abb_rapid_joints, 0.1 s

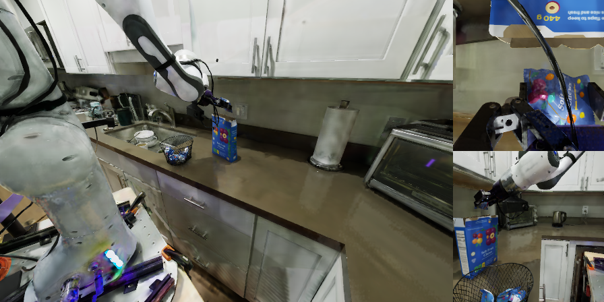R joints -1 -8 17 -136 -119 156 135, 608 143 303, 90 -13 -41, 14 99 -1, 66. Camera 49 -421 448, 63 63 -45, 71 -70 1
MoveAbsJ [-1.0,-7.8,16.9,-135.8,-119.2,155.7,134.7], vmax, fine, tool0;
g_MoveTo 66.0;

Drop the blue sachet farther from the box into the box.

MoveAbsJ [-0.6,-7.4,16.7,-135.6,-119.2,155.2,135.3], vmax, fine, tool0;
g_MoveTo 39.4;
